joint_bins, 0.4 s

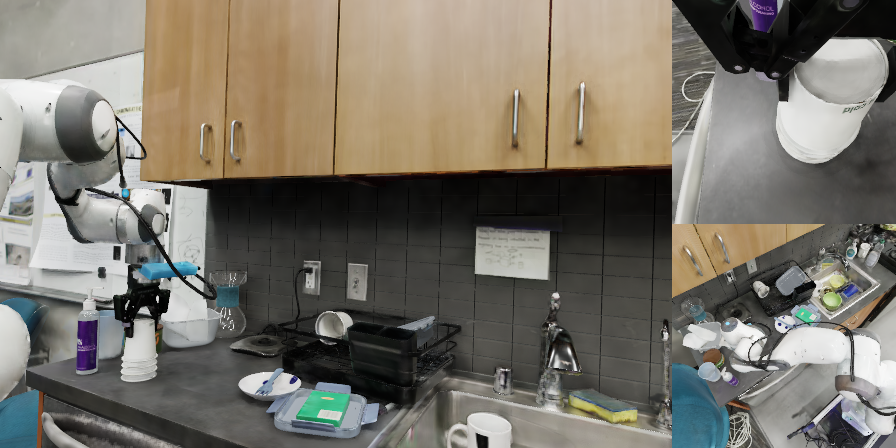R joints 27 23 2 -99 0 122 -57, 580 315 110, 0 1 -100, 100 -9 0, 63. Camera -173 -529 381, 91 41 1, 41 -91 3

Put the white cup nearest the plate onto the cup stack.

127 127 129 127 127 128 128 231
